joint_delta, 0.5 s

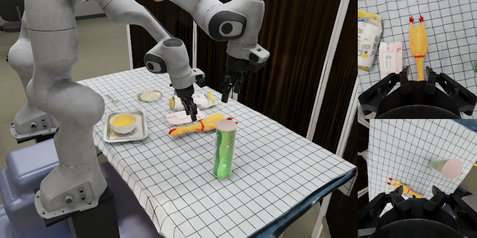R joints 21 3 -35 -121 8 120 7, 524 -358 247, -4 11 -99, -94 -34 0, 85. L joints -23 29 -18 -116 33 153 -98, 498 -164 86, 24 -5 -97, -22 -98 0, 50. Camera -143 -1017 700, 48 71 -51, 83 -56 0

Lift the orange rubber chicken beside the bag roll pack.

R475547498555586427436500 L475520518528509491448499
